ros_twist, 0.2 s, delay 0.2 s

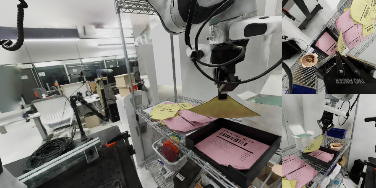R 667 -62 217, 17 15 -97, 65 72 23, 2. Camera 308 -266 342, 32 92 -23, 92 -36 -16

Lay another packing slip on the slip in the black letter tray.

twist: {linear: {x: -0.045, y: -0.054, z: -0.082}, angular: {x: 0.00, y: 0.00, z: 0.00}}
gripper: {position: 0.000}
